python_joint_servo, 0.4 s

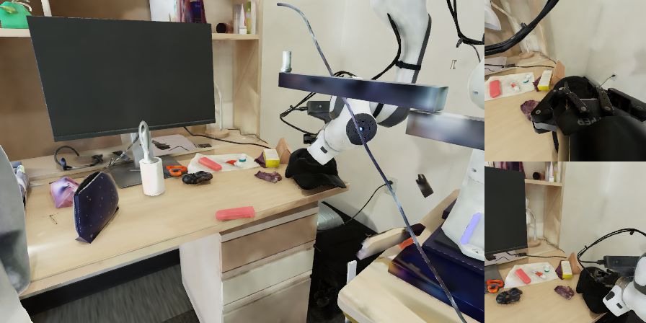R joints -16 12 25 -156 -128 116 -13, 485 -71 144, 72 -58 -37, -63 -78 0, 51. Camera -75 752 446, 70 -61 -37, -65 -76 0
arm.servo_j([-0.275, 0.208, 0.429, -2.724, -2.230, 2.025, -0.221])
arm.gripper.move(0.051)

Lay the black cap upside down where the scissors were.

arm.servo_j([-0.279, 0.203, 0.420, -2.774, -2.300, 2.021, -0.176])
arm.gripper.move(0.052)
